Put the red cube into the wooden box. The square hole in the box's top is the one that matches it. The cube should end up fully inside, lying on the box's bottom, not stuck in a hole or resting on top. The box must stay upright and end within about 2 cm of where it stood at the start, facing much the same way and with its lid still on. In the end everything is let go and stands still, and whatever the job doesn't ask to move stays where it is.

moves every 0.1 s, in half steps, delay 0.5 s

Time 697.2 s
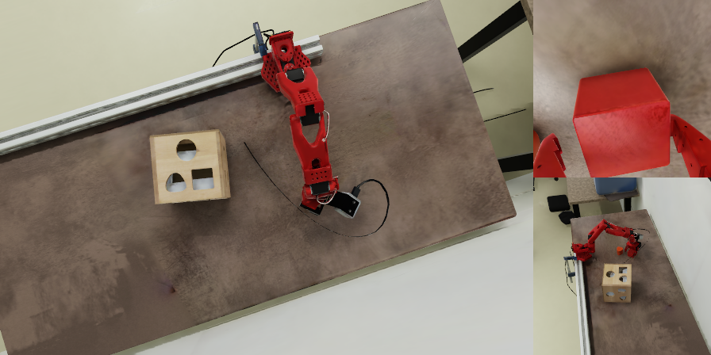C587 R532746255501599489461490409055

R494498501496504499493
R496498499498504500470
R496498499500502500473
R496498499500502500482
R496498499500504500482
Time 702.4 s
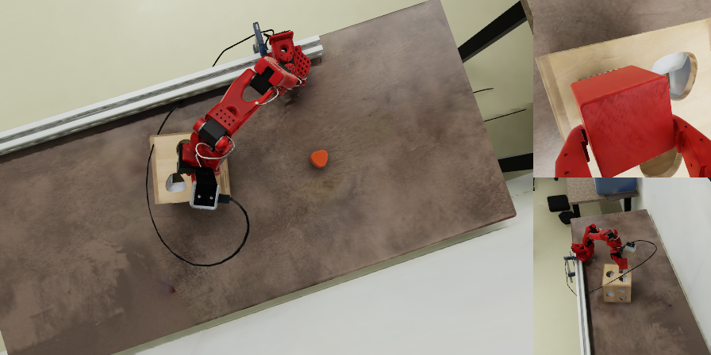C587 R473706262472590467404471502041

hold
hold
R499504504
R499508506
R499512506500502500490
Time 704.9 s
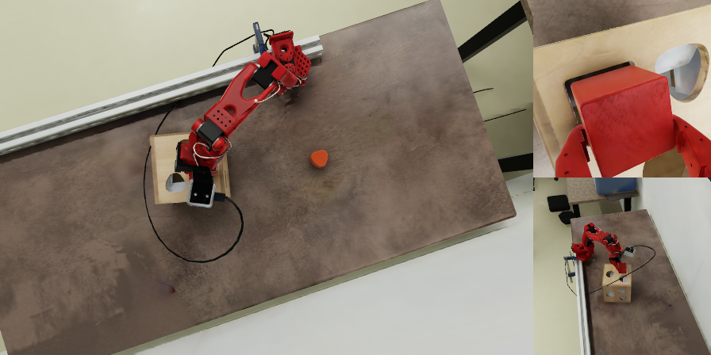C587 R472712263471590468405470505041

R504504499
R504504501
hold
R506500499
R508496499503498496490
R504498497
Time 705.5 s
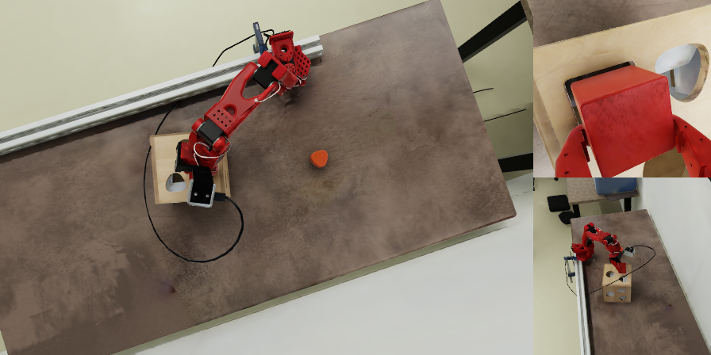C587 R472712263470590468405470505041

R503500494500498500490
R503502496
R503502496
R502502498
hold
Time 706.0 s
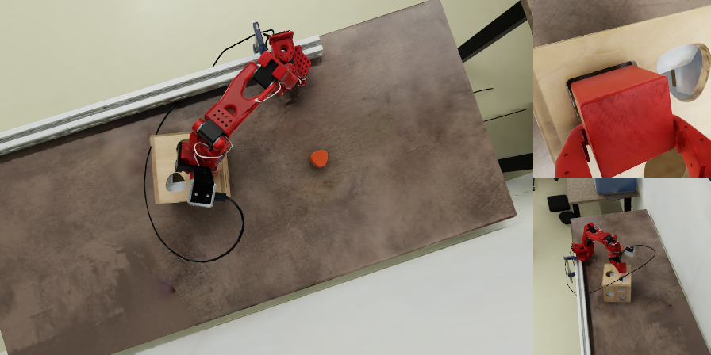C587 R472712263471590468404471504041

hold
hold
hold
R500498498
R500496498
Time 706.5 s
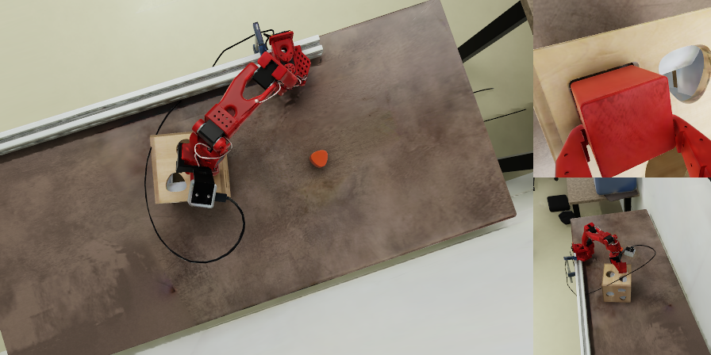C587 R472712263471590468404471504041

R500496498500500500514
R502498498500500500507
R500498498500500500505
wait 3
R496494501
R494488503
R495484507500504500500
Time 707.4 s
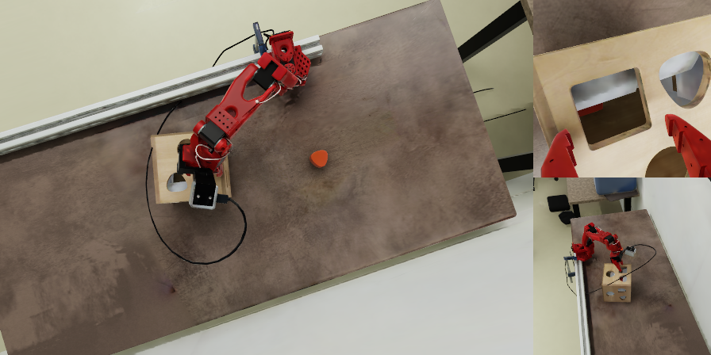C587 R473712262471590467405470503049

R497480510
R495464522498508502500
R494450529496510503500
R494448531493510507500
R494450527488510511500
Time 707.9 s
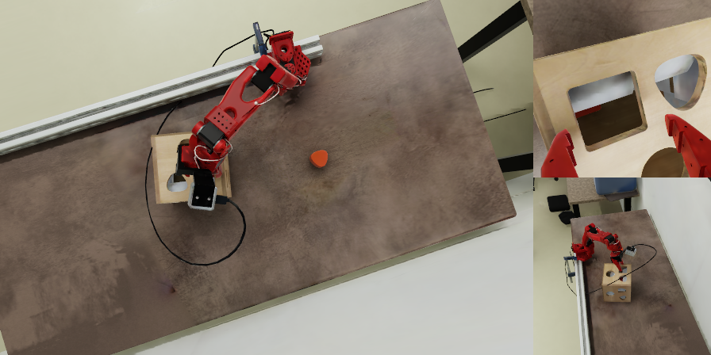C587 R472710262471590467405470503049

R495468520493508507500
R496482512496504503500
R499492506
R499494504
R499494504
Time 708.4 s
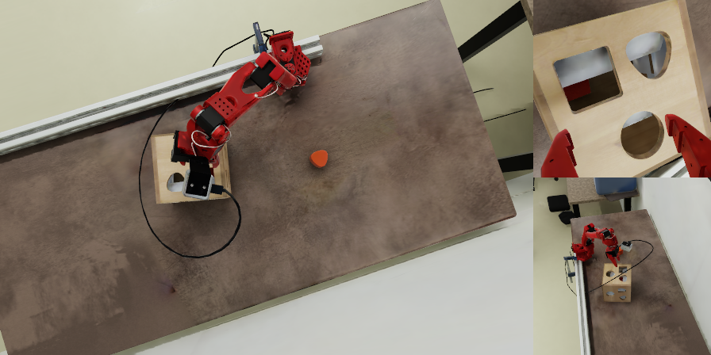C587 R471702267467588467406469509049

R499494506
R501496504
R500496502
hold
hold
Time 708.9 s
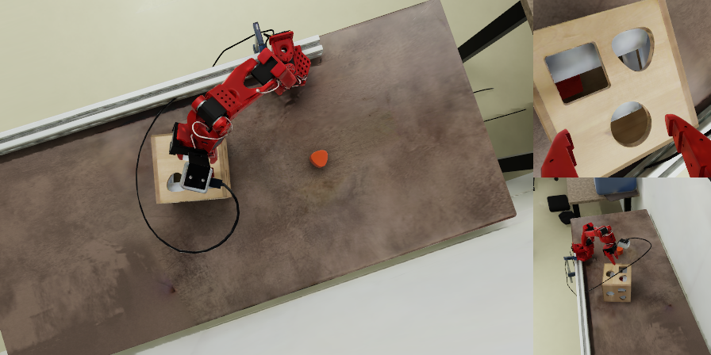C587 R471699269465587465406467512049

hold
hold
hold
hold
hold
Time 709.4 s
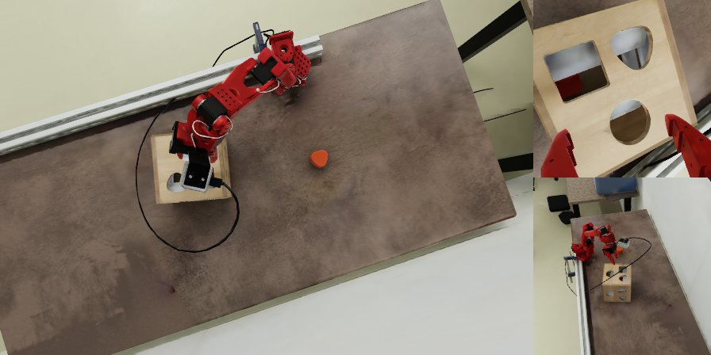C587 R471699269464587465407467512049

hold
hold
hold
hold
hold
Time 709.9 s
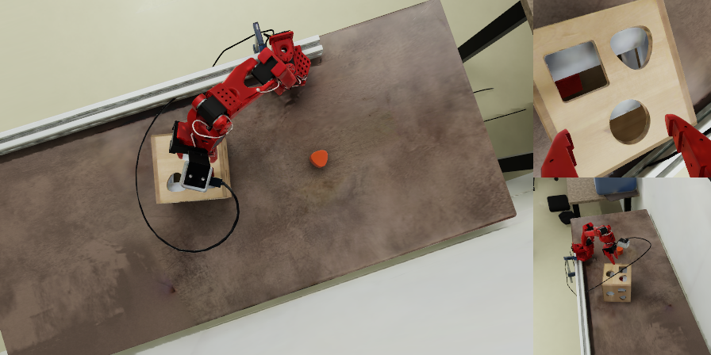C587 R471699269464587465407467512049

hold
hold
hold
hold
hold
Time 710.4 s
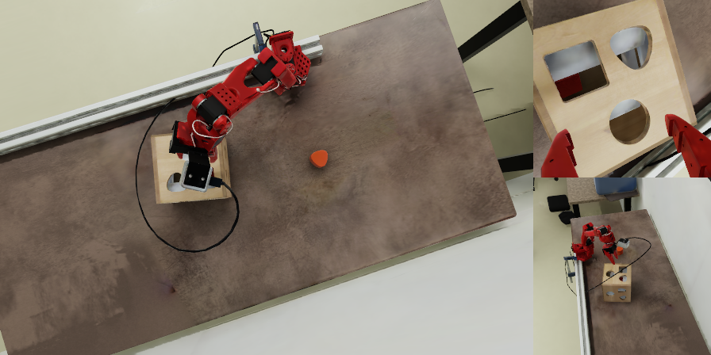C587 R471699269464587465407467513049

done
